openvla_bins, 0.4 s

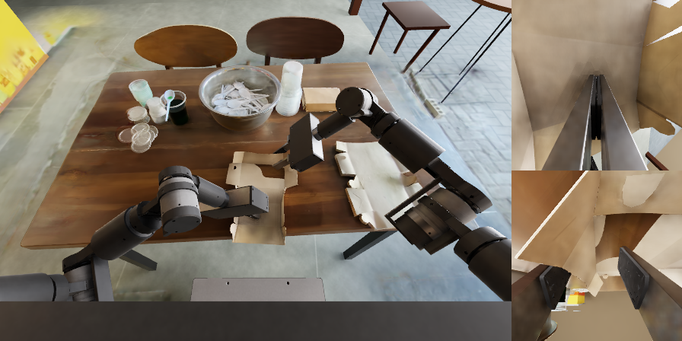R 73 -36 727, -61 40 68, -8 83 -56, 44. L 0 126 637, 48 36 80, 87 -20 -44, 0. Base. Head 0 56. Camera 618, -1 -55 -83

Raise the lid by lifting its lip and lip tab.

128 127 127 129 128 127 0 128 128 128 128 128 128 0 128 128 128 128 128
